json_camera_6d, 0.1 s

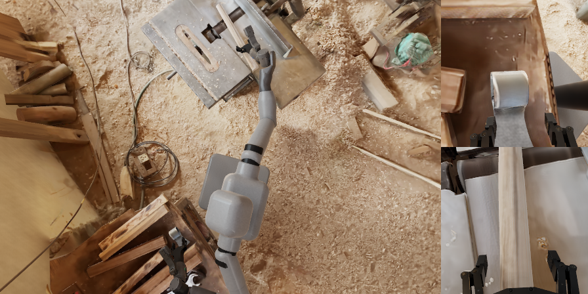R 134 -604 1517, -36 -58 73, 87 -50 4, 71. L -227 514 1391, -16 -50 85, 81 -56 -17, 58. Camera 1514, 0 -7 -100
{"right": {"position": [0.134, -0.604, 1.517], "rotation": [-0.344, -0.650, -0.678, 0.867, -0.496, 0.036], "gripper": 0.071}, "left": {"position": [-0.227, 0.514, 1.391], "rotation": [-0.557, -0.668, -0.494, 0.815, -0.555, -0.168], "gripper": 0.058}}

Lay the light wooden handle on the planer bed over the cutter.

{"right": {"position": [0.132, -0.603, 1.522], "rotation": [-0.346, -0.649, -0.678, 0.866, -0.499, 0.036], "gripper": 0.072}, "left": {"position": [-0.227, 0.514, 1.391], "rotation": [-0.557, -0.668, -0.494, 0.815, -0.555, -0.168], "gripper": 0.058}}
